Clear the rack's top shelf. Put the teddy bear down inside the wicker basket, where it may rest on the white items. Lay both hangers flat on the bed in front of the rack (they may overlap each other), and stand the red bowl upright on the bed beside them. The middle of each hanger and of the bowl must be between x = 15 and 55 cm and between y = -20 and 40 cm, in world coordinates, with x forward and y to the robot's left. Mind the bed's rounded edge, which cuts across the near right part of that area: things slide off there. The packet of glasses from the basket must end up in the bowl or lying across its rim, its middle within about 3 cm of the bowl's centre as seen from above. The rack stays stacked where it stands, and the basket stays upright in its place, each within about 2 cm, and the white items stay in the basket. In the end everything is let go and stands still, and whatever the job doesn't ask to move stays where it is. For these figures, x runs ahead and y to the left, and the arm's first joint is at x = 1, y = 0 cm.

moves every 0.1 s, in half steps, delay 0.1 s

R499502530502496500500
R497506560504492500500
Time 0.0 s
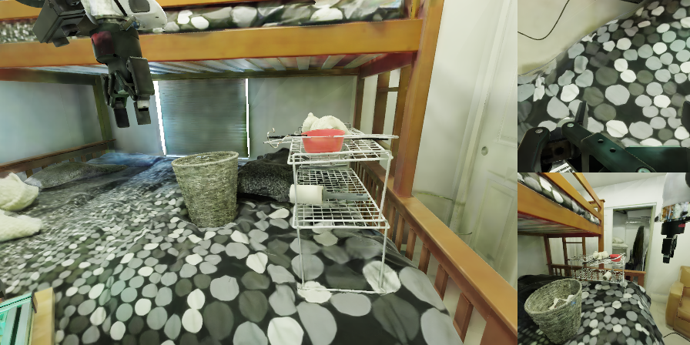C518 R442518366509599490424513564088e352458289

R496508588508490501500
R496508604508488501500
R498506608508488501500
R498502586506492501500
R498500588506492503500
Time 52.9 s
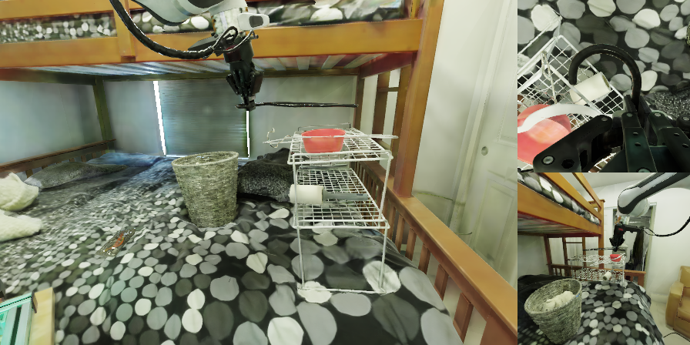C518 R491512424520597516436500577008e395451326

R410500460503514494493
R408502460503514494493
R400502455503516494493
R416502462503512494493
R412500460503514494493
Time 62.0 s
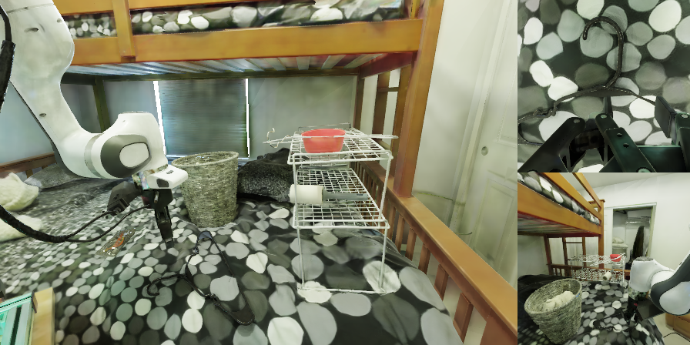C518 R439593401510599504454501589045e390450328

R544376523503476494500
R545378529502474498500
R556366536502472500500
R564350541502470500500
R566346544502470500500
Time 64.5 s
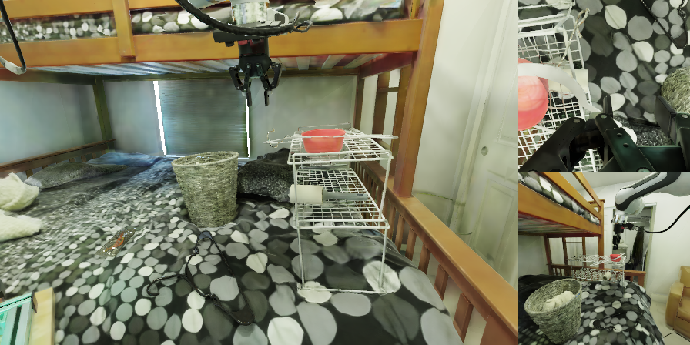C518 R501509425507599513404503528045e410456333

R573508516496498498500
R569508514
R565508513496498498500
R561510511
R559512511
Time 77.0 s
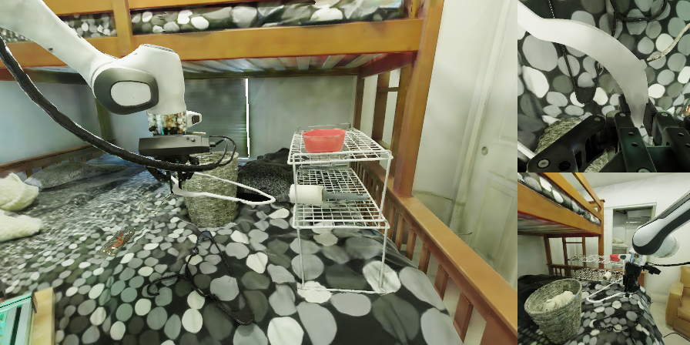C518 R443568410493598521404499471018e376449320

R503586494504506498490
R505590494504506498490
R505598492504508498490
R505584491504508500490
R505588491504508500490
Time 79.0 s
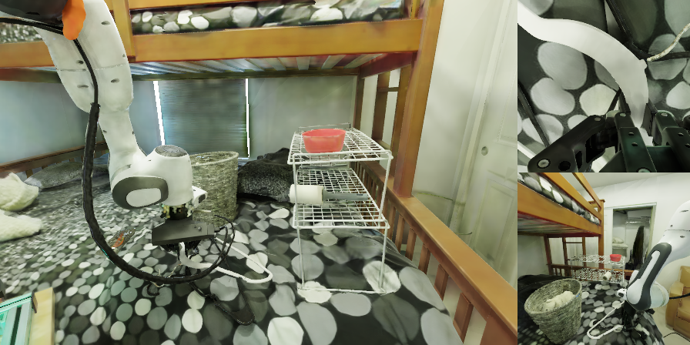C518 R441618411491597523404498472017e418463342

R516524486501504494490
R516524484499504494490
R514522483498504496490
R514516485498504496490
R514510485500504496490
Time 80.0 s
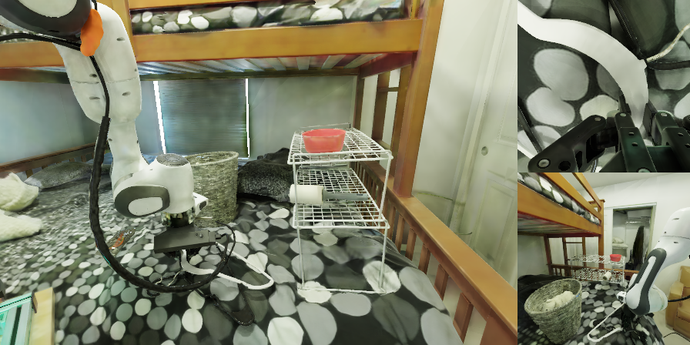C518 R442623410492597523404499473017e421466345

R506500487500504496528
R499500488500502498528
R497500490498502500519
R497500494500502502510
hold
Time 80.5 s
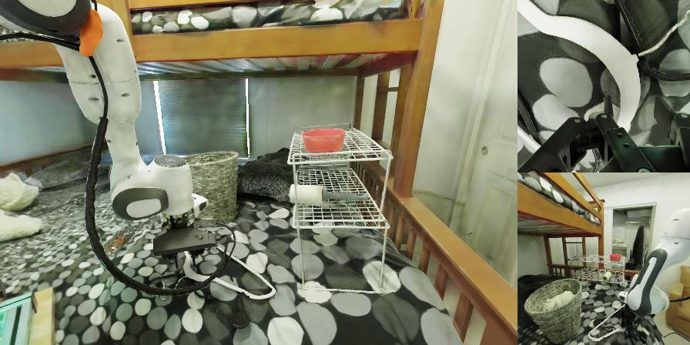C518 R443623409494597523404500474045e421466345

Re492496503
Re492496503
R498496504
R497494508
R499494508
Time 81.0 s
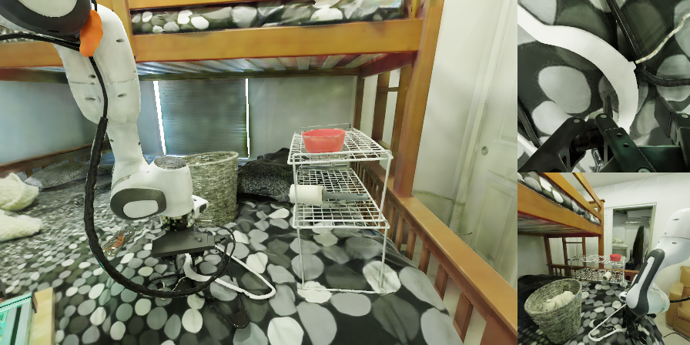C518 R443623408494597523403500474045e421466345

R499496506
R500498504
hold
hold
hold
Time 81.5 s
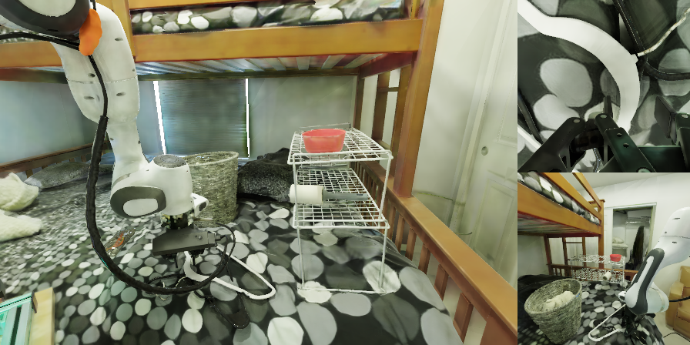C518 R443623409494597523403500474045e420465345

R501472492
R506444485
R514400479498504498500
R521366472498508498500
R531344473496520498500
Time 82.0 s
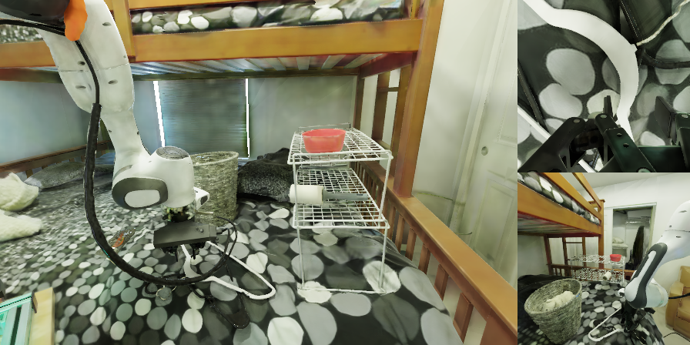C518 R445613410492597524403499474045e412460340

R539336476496528498500
R546338481494536495500
R550346485494540495500
R555354490492544495500
R561358497492544497500
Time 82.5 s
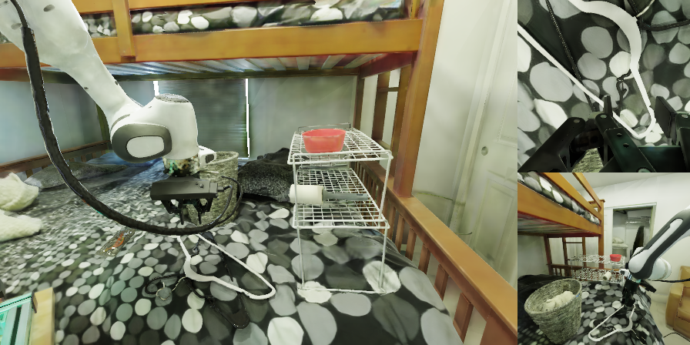C518 R452583411498597525400499493045e392450327

R568360500492544497500
R572362502494546497500
R574364502494546497500
R574366504492546499500
R580370507492546499500
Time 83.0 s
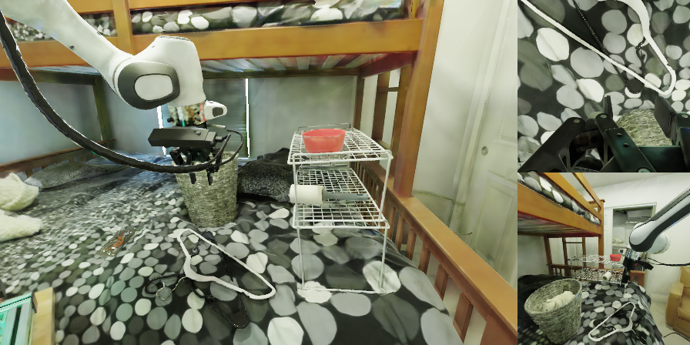C518 R462554414504597523402500519045e381449321

R585372510492548497500
R599380515492548495500
R606386520492550495500
R622398528493550493500
R635410535493550493500
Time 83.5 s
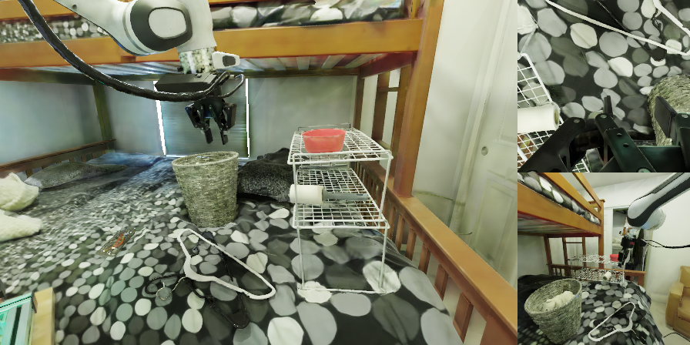C518 R475527416513597520411503545045e382449321

R635438537492544495500
R633458537494538495500
R629472537494534495500
R604488528496528498500
R603492530496526496500
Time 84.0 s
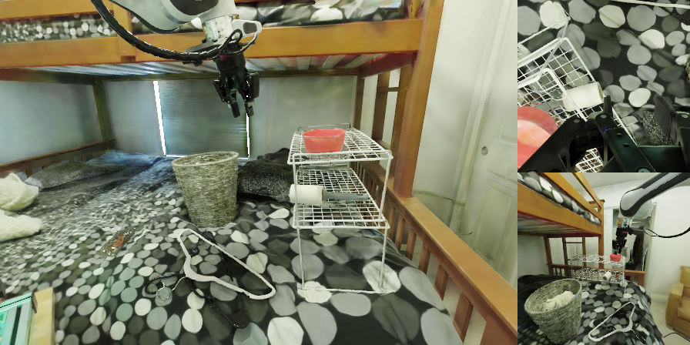C518 R492515422521597514422508563045e394451326

R608494528495526493500
R617492531495528491500
R599500529497524494500
R603506532497524494500
R605512532497522494500
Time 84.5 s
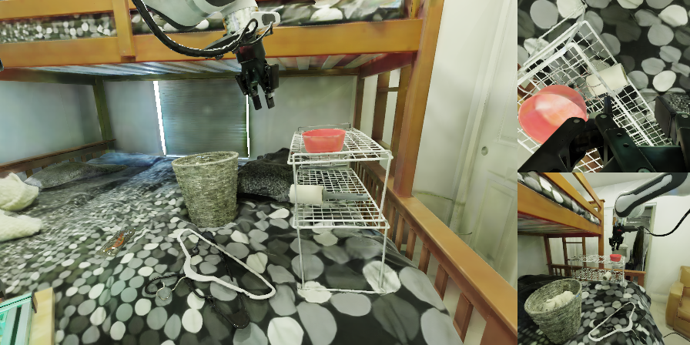C518 R506511425526596509431512571045e407455331

R605512532497522492500
R599514529497520494500
R582518523497516494500
R574520520497516494500
R567520515497514494500
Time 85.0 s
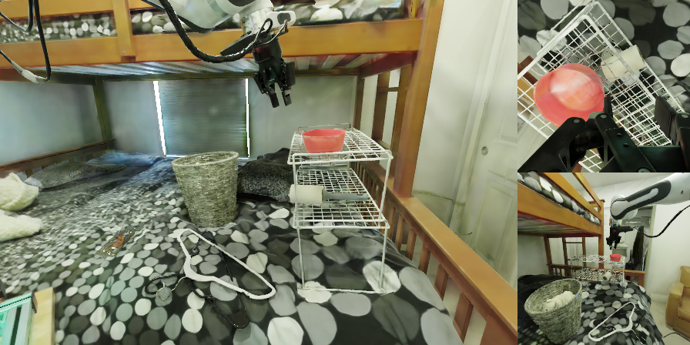C518 R517510429530595506437515576045e417460337

R563520513497514494500
R559520511498512496500
R555520508498512496500
R556522506496512496500
R554522506497512494500
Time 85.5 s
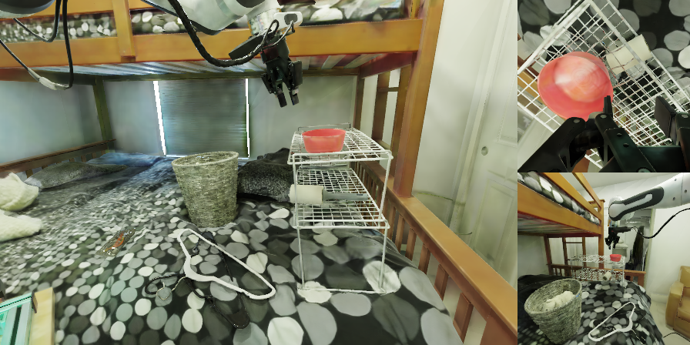C518 R522509431531595504440516578045e421464340

R553524508497510494500
R546524505496510496500
R540524502496508496500
R536524500498508496500
R534524500498508496500
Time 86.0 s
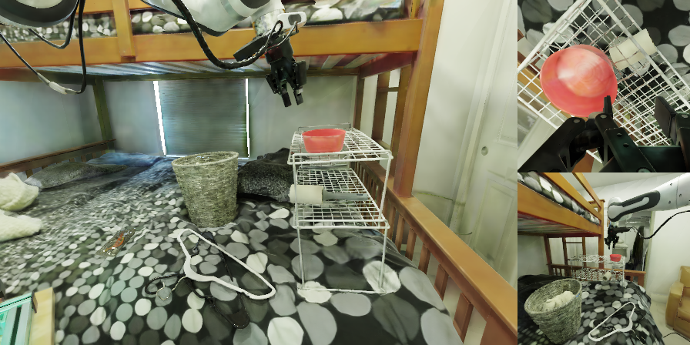C518 R524510432532595504441517579045e423466342

R532522498496508496500
R532522498496508496500
R528522501498506498500
R520516502
R510508503
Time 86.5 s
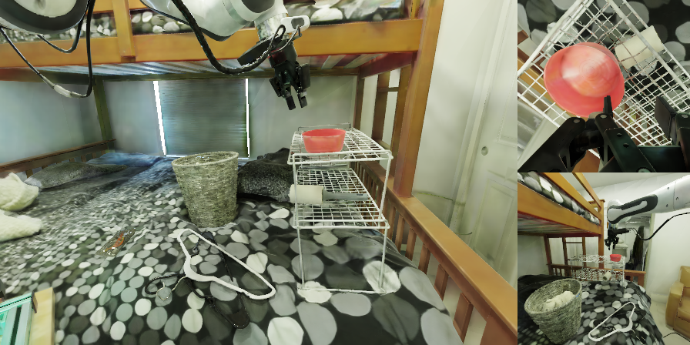C518 R528513432533594501444519581045e425468343

R504498500
R498494500
R496494500
R496496498
R496500496
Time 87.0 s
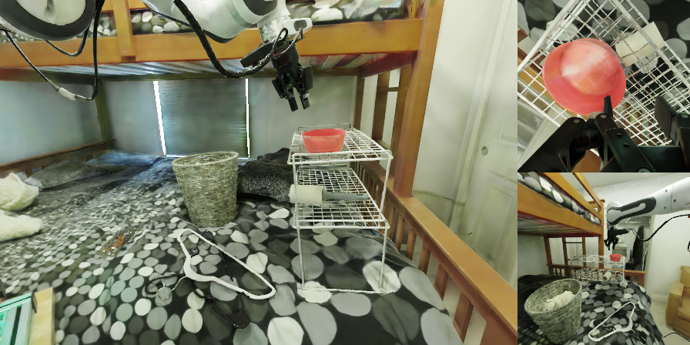C518 R529512433534594502444518581045e426469344

R496500496
R496500496
R496500496
R496500496
R496500496
R496500496
R496500496
R496500496
R496502498
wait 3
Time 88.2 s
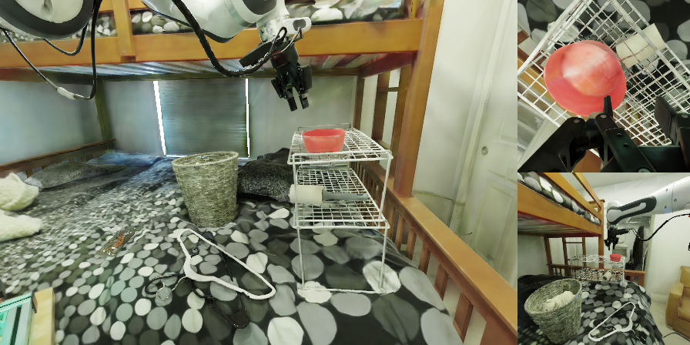C518 R528512432534594501444519581045e426468344

hold
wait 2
R512522503498500504500
R521546506493502507500
R529568507491502511500
R534576516493502511500
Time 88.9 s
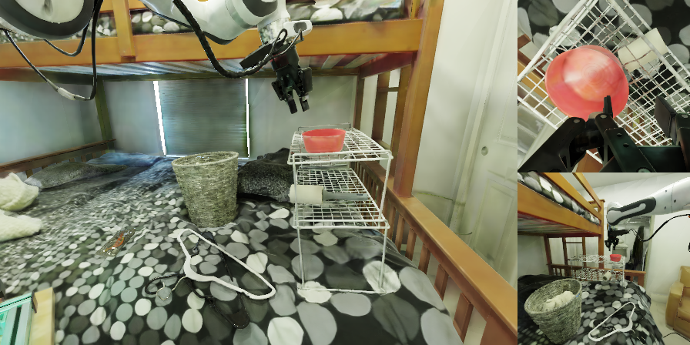C518 R529517430531595498445519581045e427470345

R534566520493502507500
R532554518
R526542515
R523532513
R521520512
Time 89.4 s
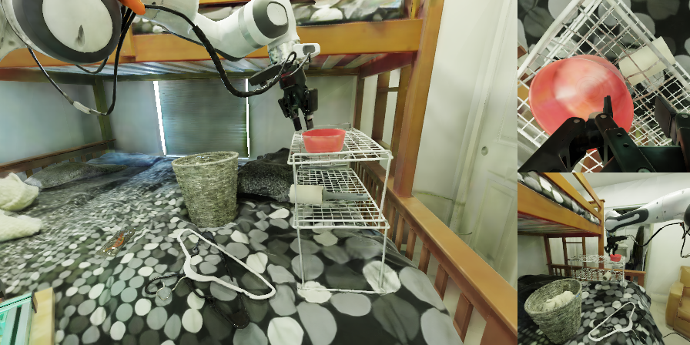C518 R532528431527596495445520581045e431475348

R521516514
R520516516
R520518516
R522522517
R522524517
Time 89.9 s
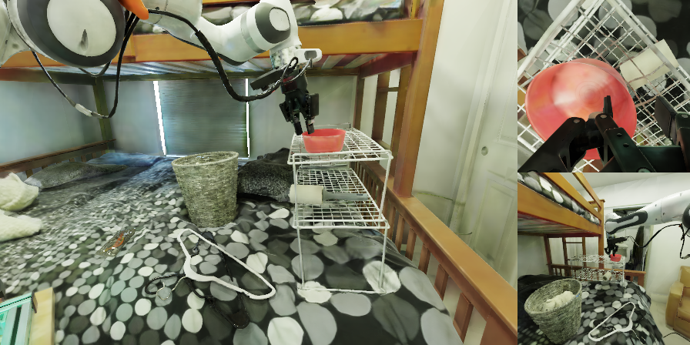C518 R533530431526596494445520581045e432476348

R523524515
R519518514
R517512514
R515508514
R515506514
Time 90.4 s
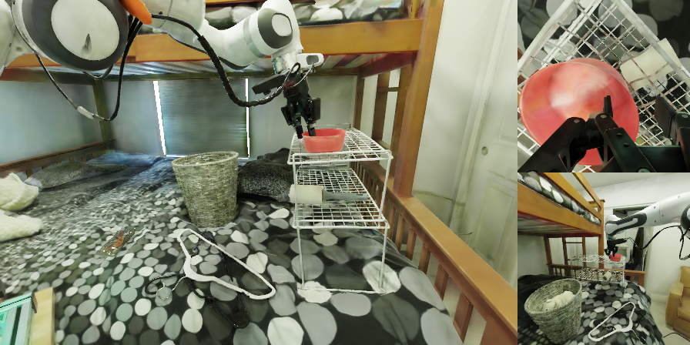C518 R534532431526596495445520581045e433477349

R515506514500498498460
R515506514500498498460
R513506513502498498460
R511504511502498498468
R507502507500498498478
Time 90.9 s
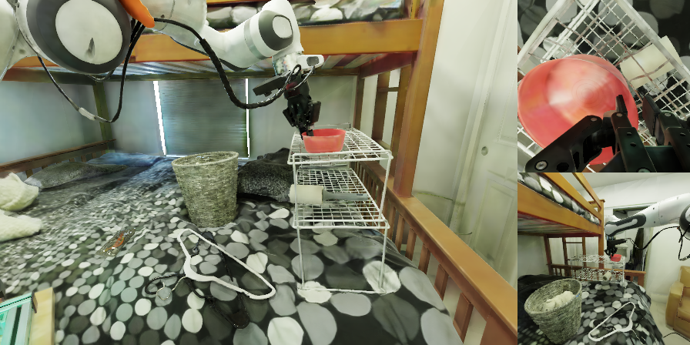C518 R535533432527596495445520581012e433478349

R504498502500500500488
hold
hold
hold
R496500498
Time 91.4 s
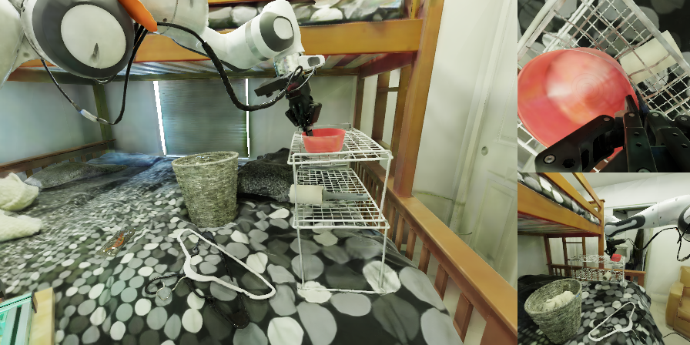C518 R536533433528596495445520581004e434479350

R496500498
R496500498
R496500498
R496500498
R496500498
hold
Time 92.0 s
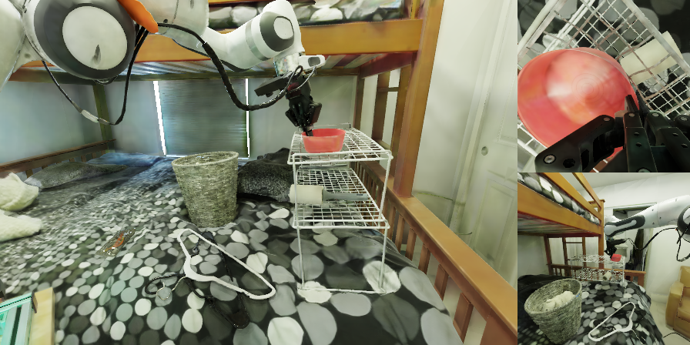C518 R536533433528596495445520581004e434479350

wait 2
R492472497
R489442493
R465416488500496500496
R441398483500494500496
R418420481500490500496
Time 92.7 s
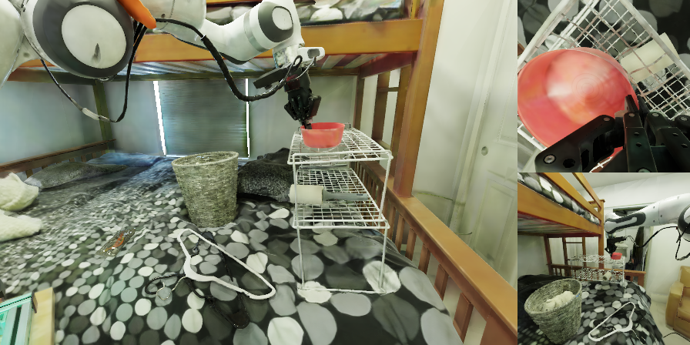C518 R533525432527596495444519580004e432477349

R400448479498488502496
R388478473496486502496
R409498472496490502496
R411506470496490500496
R411508468498488500496
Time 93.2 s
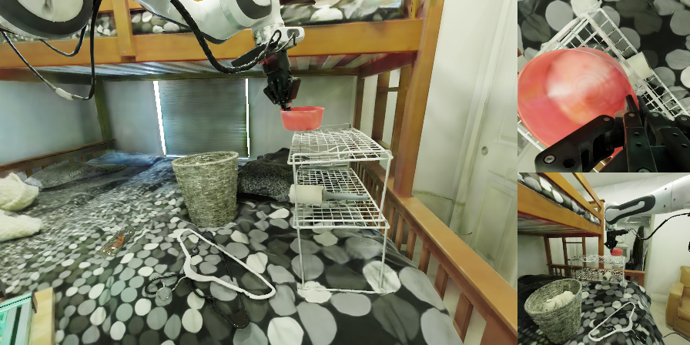C518 R517517431524597496438519576004e422467344

R403508469498486500496
R417506471500490498496
R413504470500490496496
R409504470500488496496
R401506469498486498496
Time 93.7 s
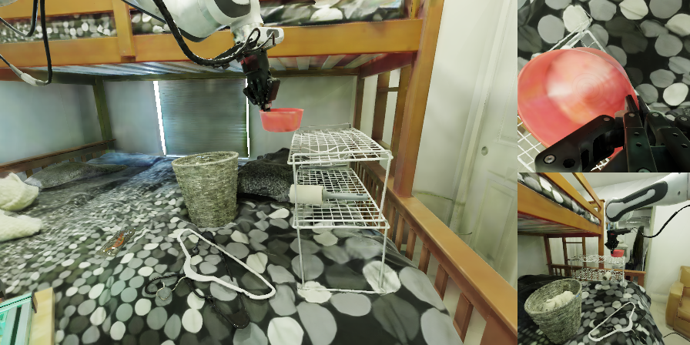C518 R502518429522597497432518571004e413459338

R419506471498490496496
R417508471500490496496
R413512472500488496496
R405516471500488496496
R422514473500490496496
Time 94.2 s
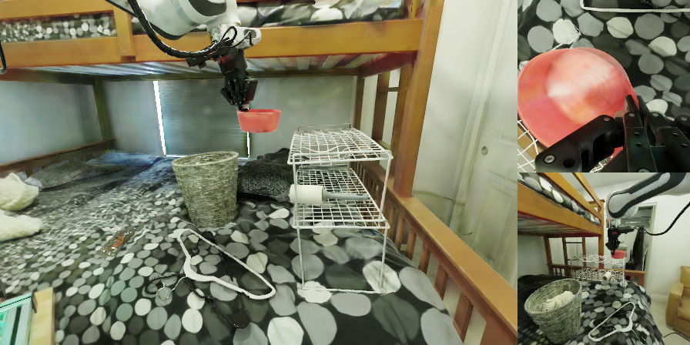C518 R486518428520598497427517566004e402453333

R421520473500490496496
R417526473500490496496
R408532474500490496496
R424528477501492494496
R424532477501492492496
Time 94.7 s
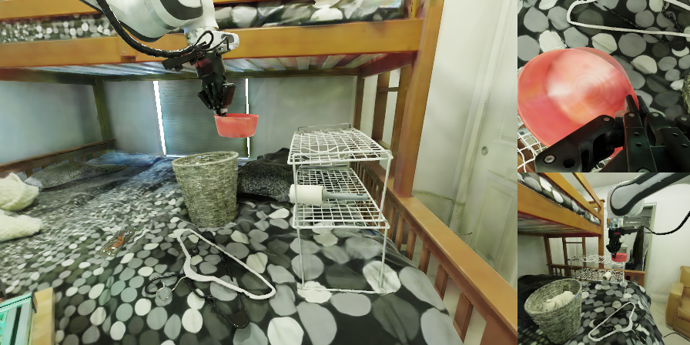C518 R471521426518598498422516561004e392450328

R422540477501490494496
R416548477501490494496
R432540476501492494496
R432546476501494492496
R432552478501494492496
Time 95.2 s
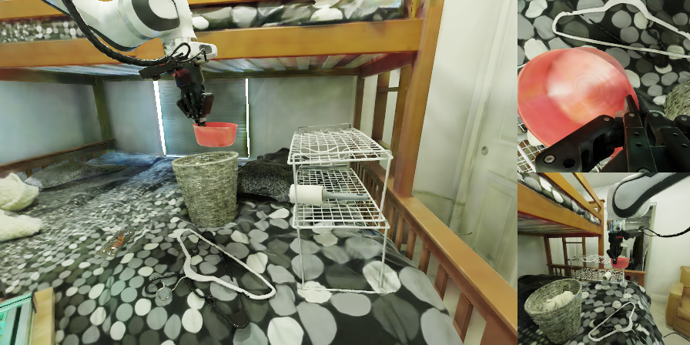C518 R458527425518598498419516556004e383449324

R426562480501494494496
R440552479503496494496
R442556479503496492496
R444562480503498492496
R438572481503498492496
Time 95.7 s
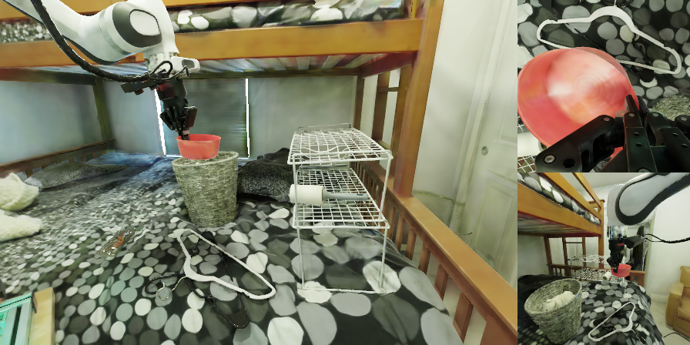C518 R446536424518598499416516551004e378449321

R448560482503500492496
R450564482503500492496
R450568482503500492496
R446578482503500492496
R456566481503502492496
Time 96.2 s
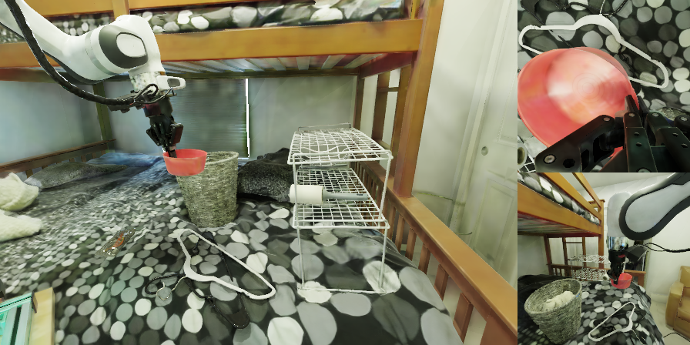C518 R435548424518598499414516548004e375449320

R454568481503502492496
R452568483505502492496
R447576484505500492496
R456564483503502492496
R456568483503502494496
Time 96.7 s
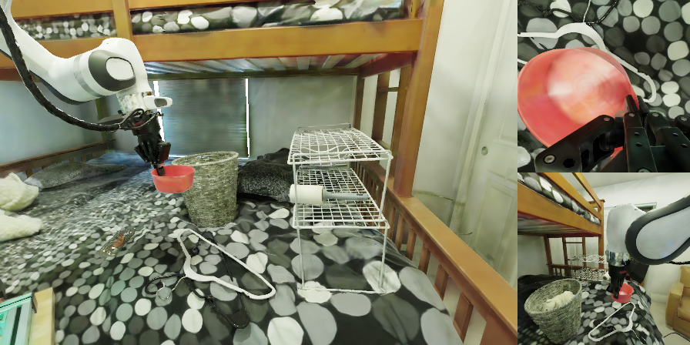C518 R426559423518598500413516546004e374449321

R455572487503500494496
R449582488503500494496
R459570487503500494496
R459572487503500492496
R459574489503498492496
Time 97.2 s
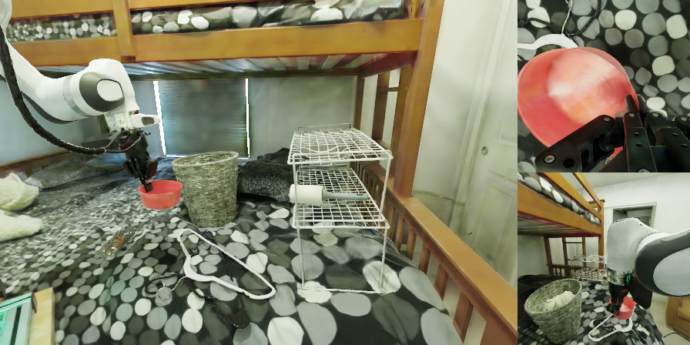C518 R416571423517599500412515545004e374449323

R451582488503498492496
R461570488503498492496
R459574487503498494496
R459576489503498494496
R453582489503498494496
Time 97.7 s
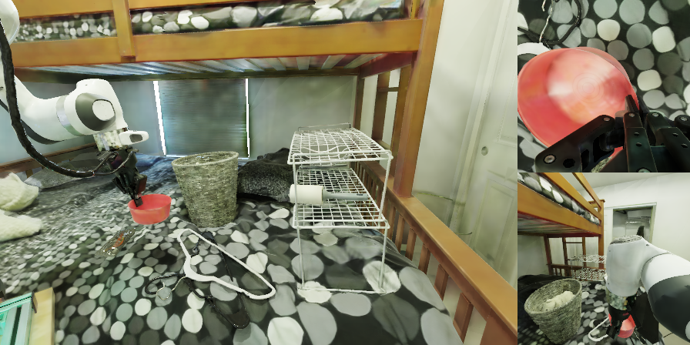C518 R407582422519598501411517543004e379450327

R463570490
R463576490
R463582492504500498496
R461584492
R458588493504498502496
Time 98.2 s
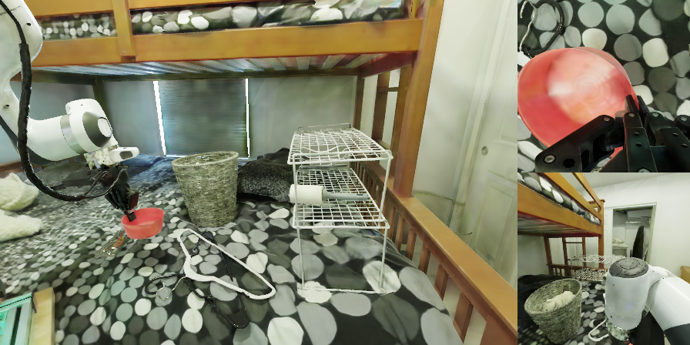C518 R401595421523597501411520541004e388452335

R462586496504498504496
R472562501504500504496
R474558501504500504496
R477552504506500505496e532526542
R478550502
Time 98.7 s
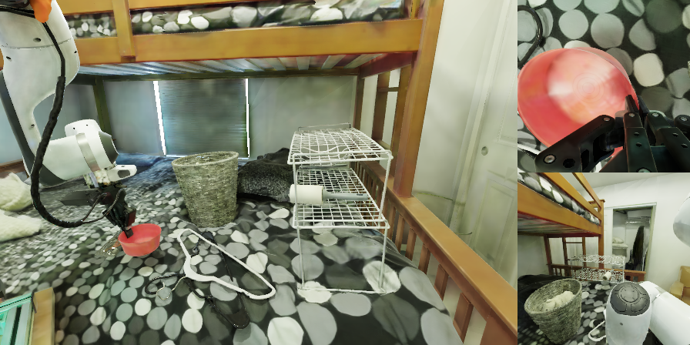C518 R398607421522598500411520541004e400457344

R478538500
R478532500
R480526500
R482524500
R482522498
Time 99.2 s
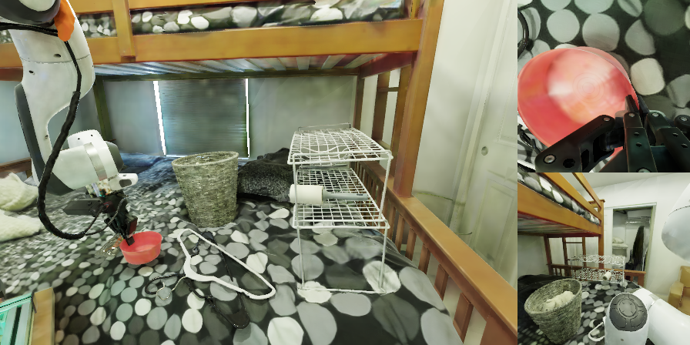C518 R398613421521598500411519541004e404461349

R480522498
R480522498
R480520498
R478514496
R478508496
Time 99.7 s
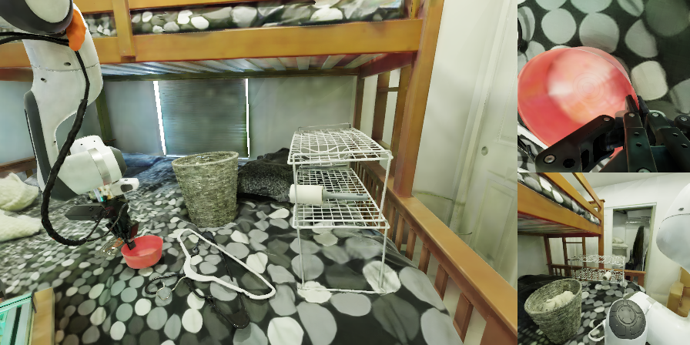C518 R398617421522598500411520541004e406463352

R478504496
R480502498
R480500496
R483500494
R489500491502500500531
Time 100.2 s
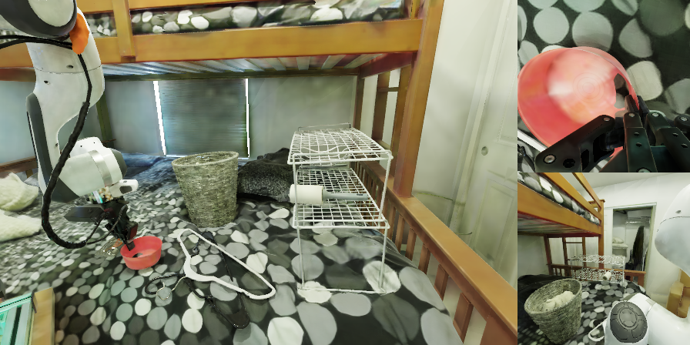C518 R396617422521598502411518541004e406463353

R495500491500500500531
R499498494500500500528
R502496496500500500519
R502496498500500498510
R504496498
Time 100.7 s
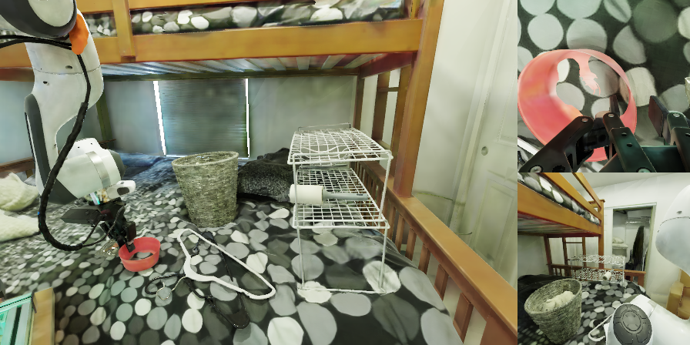C518 R395618421520598502410517541035e406463353

R504496498
R504496498
R504496498
hold
hold
hold
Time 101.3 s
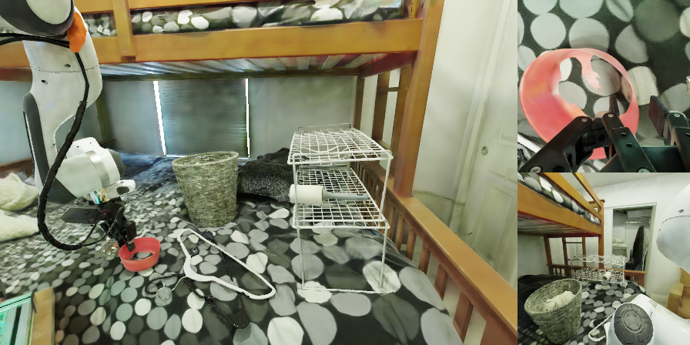C518 R395617421521598503411518541035e405462351

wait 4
R494476499
R490450499
R471414507498494504540
R460388514497486508540
R452402529495474511540
R454428537492468513540
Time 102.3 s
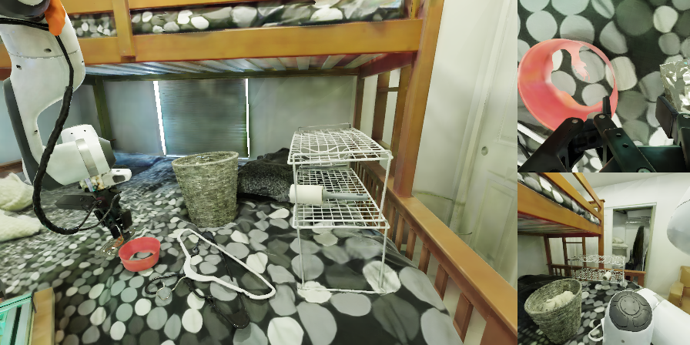C518 R388605425516599504408513538057e400458346

R464462530493472511532
R464482536492474515522
R466490538492474517513
R463494542492476519500
R463496540492480519500
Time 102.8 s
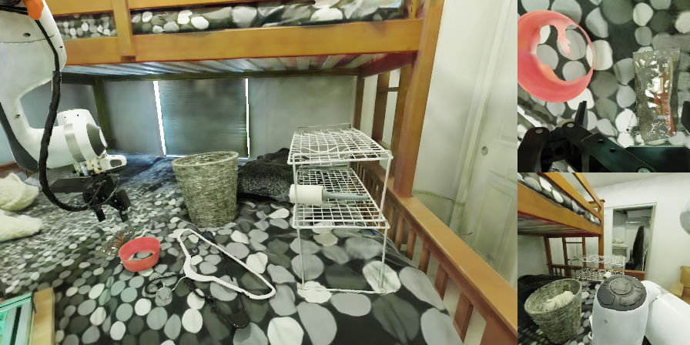C518 R382599430511599504403510521088e396456343

R470498535492486517500
R472500531492488515500
R475498527494488515500
R475498527494490515500
R475496525494490515500
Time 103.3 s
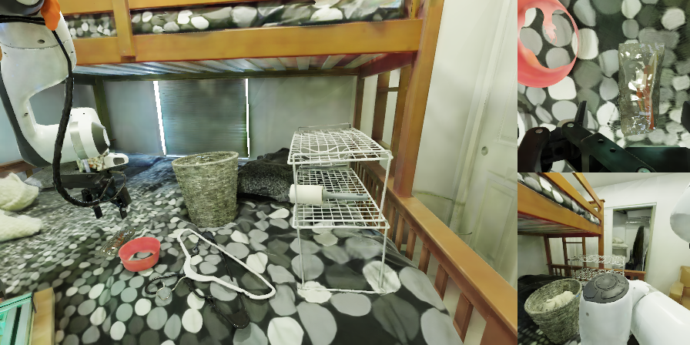C518 R379599434506600503401506513088e400458346

R477496526494490513500
R477494526494490513500
R482496520495492511500
R486496517495496511500
R489496513495498509500
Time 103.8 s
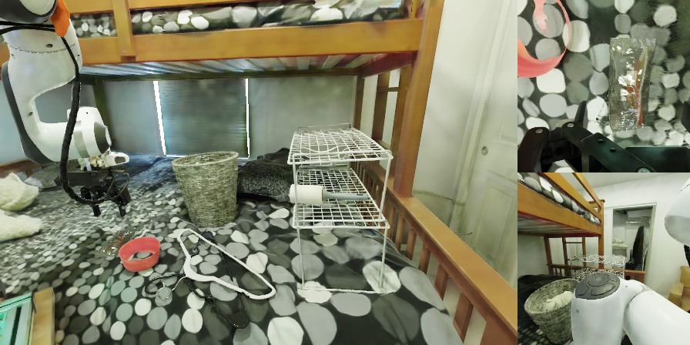C518 R377599436504600502400504509088e402459348

R491496511495498509500
R491496511495498509500
R491496511497498510500
R493496511497498508500e509506507
R495500508
